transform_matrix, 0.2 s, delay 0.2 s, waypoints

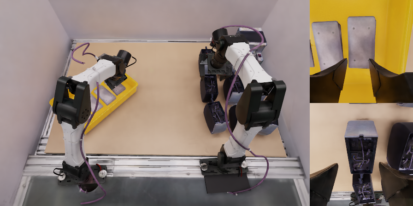R 372 -294 147, 28 -3 -96, -8 -100 1, 83. L 436 176 53, 41 39 -82, 67 -74 -2, 43. Camera -117 -5 842, 47 -2 -88, -6 -100 -1
right matrix: 0.955 -0.081 0.284 0.372 -0.076 -0.997 -0.029 -0.294 0.285 0.006 -0.958 0.147; gripper: 0.083
left matrix: 0.619 0.669 0.411 0.436 0.544 -0.743 0.390 0.176 0.567 -0.018 -0.824 0.053; gripper: 0.043

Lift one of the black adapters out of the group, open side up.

right matrix: 0.954 -0.078 0.290 0.377 -0.073 -0.997 -0.030 -0.296 0.291 0.007 -0.957 0.143; gripper: 0.082
left matrix: 0.614 0.665 0.425 0.441 0.545 -0.747 0.381 0.178 0.571 -0.002 -0.821 0.052; gripper: 0.042
